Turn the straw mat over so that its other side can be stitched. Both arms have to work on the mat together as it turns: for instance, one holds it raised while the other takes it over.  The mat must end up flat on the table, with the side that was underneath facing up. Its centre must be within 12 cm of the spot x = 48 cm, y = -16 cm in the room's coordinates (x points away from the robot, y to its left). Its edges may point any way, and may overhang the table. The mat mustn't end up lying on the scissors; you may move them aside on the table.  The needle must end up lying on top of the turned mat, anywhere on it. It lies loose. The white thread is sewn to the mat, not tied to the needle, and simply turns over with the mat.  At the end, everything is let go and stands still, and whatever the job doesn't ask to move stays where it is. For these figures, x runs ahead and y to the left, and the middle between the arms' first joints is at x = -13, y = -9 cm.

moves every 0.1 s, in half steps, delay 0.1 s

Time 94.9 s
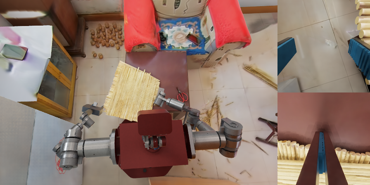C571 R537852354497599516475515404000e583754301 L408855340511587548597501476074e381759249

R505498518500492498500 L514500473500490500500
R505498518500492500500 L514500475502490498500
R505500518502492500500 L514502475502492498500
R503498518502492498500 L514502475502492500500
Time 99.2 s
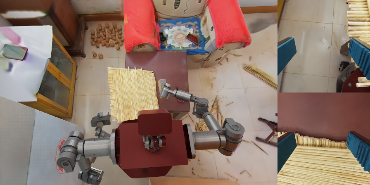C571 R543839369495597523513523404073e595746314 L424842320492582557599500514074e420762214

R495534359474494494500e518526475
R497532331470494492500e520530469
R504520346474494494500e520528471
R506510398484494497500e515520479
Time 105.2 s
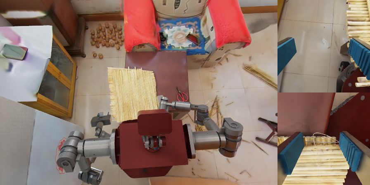C571 R542850331500600501518501402051e597753306 L424842320492582557599500514074e420762214

hold
hold
R500500498500500500523
R502498496500502502523
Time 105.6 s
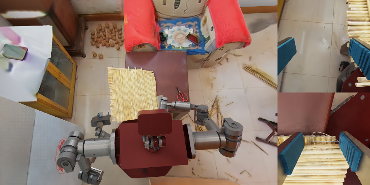C571 R542849331500600501518501402059e597753306 L424842320492582557599500514074e420762214

R502498496498504502507
R502500496
R500498496
hold
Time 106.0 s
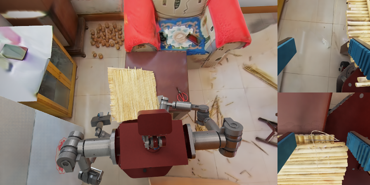C571 R542849330499600500517500401073e598753306 L424842320492582557599500514074e420762214

hold
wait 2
R500502500500502500500
R502504500
R502504500500502500500
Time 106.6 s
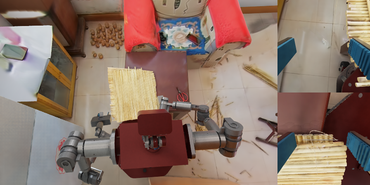C571 R542849329499600500516500401073e598753306 L424842320492582557599500514074e420762214

R502506500500504500500
R500506500
R500504500500502500500
hold
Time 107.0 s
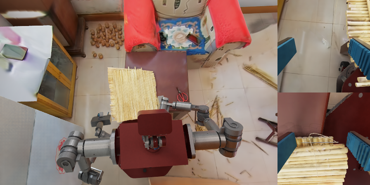C571 R542850330499600500514500401073e598754306 L424842320492582557599500514074e420762214

hold
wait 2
R500502500
R500504500
R500504500
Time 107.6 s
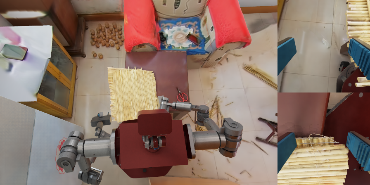C571 R542850330499600500514500401073e598754305 L424842320492582557599500514074e420762214

R500504500
R500506500
R498506500
hold
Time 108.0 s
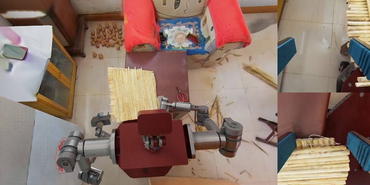C571 R542851330499600500513500401073e598754305 L424842320492582557599500514074e420762214

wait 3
R500500498
R500500496
R502500494
R500500494
